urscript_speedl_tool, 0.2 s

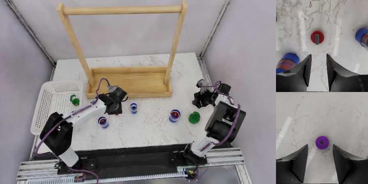R 365 920 466, -40 71 58, 83 2 55, 49. L -146 894 382, -5 91 41, 99 1 10, 28. Camera 965, -1 87 50, 100 1 0

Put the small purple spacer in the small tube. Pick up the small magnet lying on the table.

speedl(in_tool([0.001, -0.001, 0.004, 0.01, 0.02, 0.00]), a=5) # right
rq_move(107) # right
speedl(in_tool([0.001, -0.001, 0.003, 0.01, -0.01, -0.01]), a=5) # left
rq_move(167) # left
